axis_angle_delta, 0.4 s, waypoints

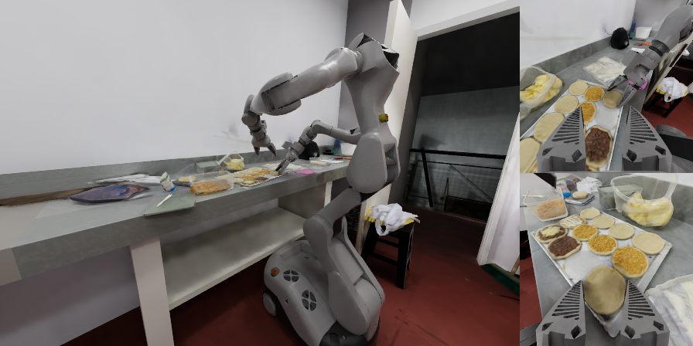R 491 22 25, 35 51 -78, 82 -57 0, 98. L 448 166 163, 41 -65 -64, -85 -53 1, 104. Camera -410 910 300, 76 -61 -22, -63 -78 0

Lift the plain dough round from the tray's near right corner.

right position: -0.1 -0.1 -0.5; rotation: -0.81 0.03 0.59 0.5; gripper: 9.4
left position: 0.0 0.0 0.0; rotation: -0.50 0.16 0.85 0.1; gripper: 10.6
